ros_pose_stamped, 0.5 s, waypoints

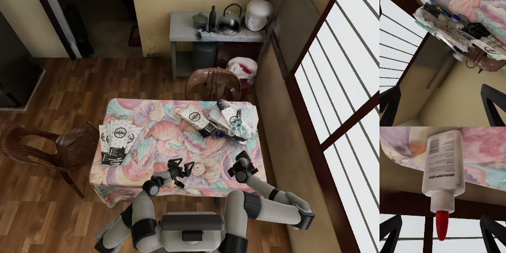R 393 -356 132, 26 -60 -75, 91 41 0, 89. L 386 9 188, 69 -68 -26, 47 69 -55, 89. Camera -117 24 1318, 54 -3 -84, -1 -100 2
right_pose: {position: {x: 0.3935, y: -0.3559, z: 0.1323}, orientation: {x: 0.510, y: 0.785, z: -0.193, w: 0.293}}
right_gripper: {position: 0.0892}
left_pose: {position: {x: 0.3861, y: 0.0086, z: 0.1876}, orientation: {x: 0.068, y: 0.792, z: -0.386, w: 0.468}}
left_gripper: {position: 0.0893}

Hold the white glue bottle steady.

right_pose: {position: {x: 0.3974, y: -0.3593, z: 0.1823}, orientation: {x: 0.715, y: 0.676, z: -0.129, w: 0.119}}
right_gripper: {position: 0.0896}
left_pose: {position: {x: 0.3393, y: -0.1717, z: 0.1638}, orientation: {x: 0.244, y: 0.797, z: -0.264, w: 0.485}}
left_gripper: {position: 0.0890}
